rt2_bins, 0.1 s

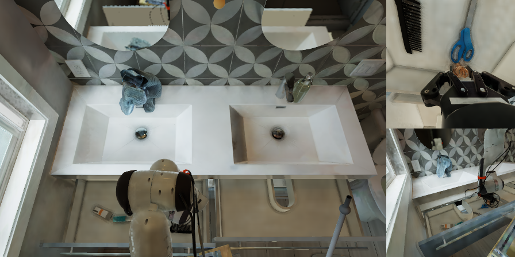R 328 -212 -245, -5 -17 -99, 100 -9 -3, 42. Camera 86 -133 1098, 44 -11 -89, -25 -97 0

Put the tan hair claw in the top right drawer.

0 128 130 139 128 128 128 249
